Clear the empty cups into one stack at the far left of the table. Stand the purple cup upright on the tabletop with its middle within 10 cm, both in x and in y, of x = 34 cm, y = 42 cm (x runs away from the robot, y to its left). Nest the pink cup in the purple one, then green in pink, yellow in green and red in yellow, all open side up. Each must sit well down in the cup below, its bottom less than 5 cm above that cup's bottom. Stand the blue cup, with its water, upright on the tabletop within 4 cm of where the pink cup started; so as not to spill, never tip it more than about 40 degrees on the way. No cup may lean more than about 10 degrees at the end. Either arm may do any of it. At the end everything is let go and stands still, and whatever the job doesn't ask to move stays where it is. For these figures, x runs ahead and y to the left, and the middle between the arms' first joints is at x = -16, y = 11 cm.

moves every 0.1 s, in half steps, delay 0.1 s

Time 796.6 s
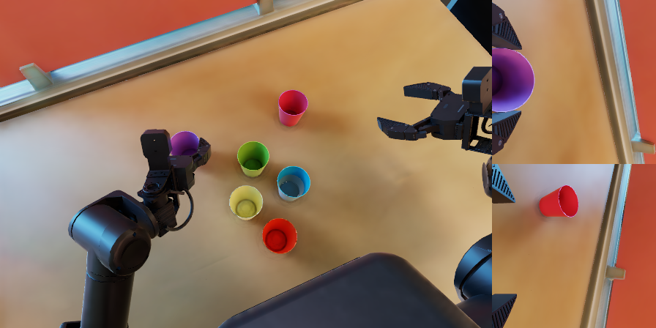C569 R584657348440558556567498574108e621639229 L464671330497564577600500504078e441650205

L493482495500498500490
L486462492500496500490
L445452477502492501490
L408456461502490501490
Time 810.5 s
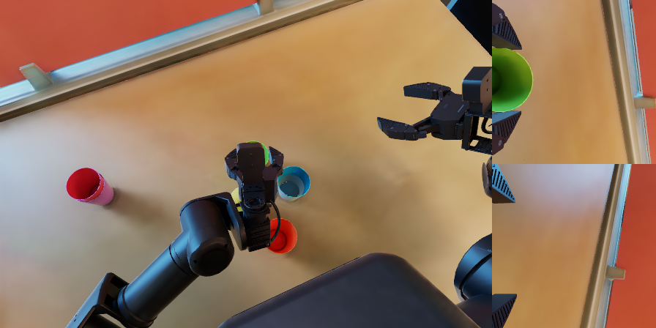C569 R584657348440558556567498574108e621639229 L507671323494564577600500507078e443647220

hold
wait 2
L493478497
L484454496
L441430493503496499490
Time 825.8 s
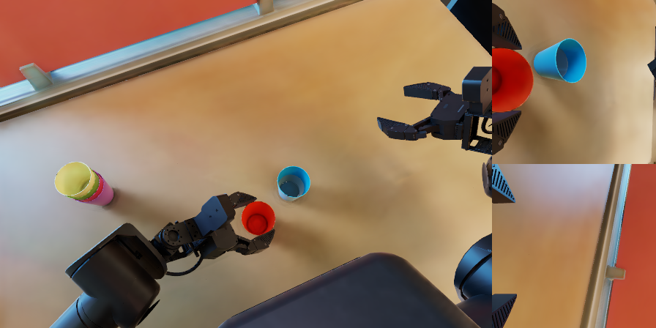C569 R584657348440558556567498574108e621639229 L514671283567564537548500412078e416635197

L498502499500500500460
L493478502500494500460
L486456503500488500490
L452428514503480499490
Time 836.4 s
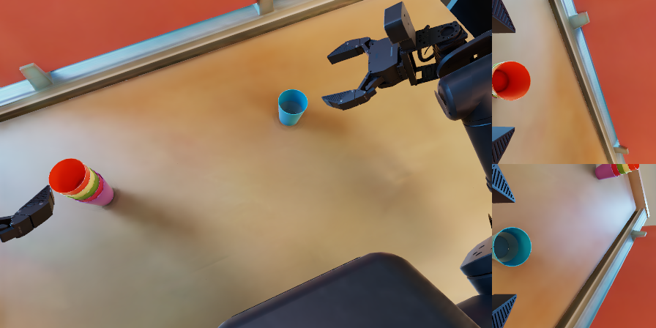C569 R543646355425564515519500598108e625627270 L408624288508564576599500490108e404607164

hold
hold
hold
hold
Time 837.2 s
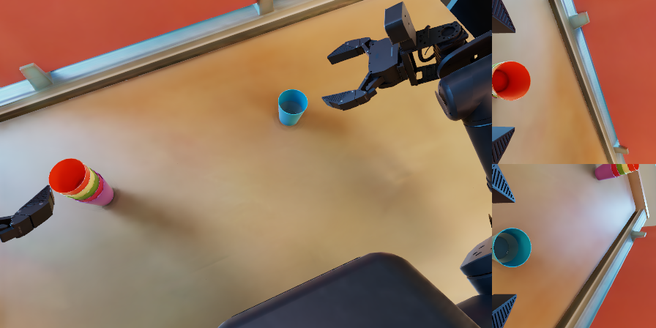C569 R543646355425564515519500598108e626627270 L408624288508564576599500490108e404607164

hold
hold
hold
hold
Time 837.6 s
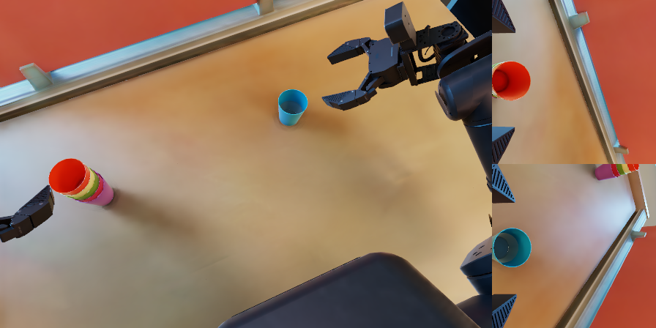C569 R543646355425564515519500598108e626627270 L408624288508564576599500490108e404607164

done
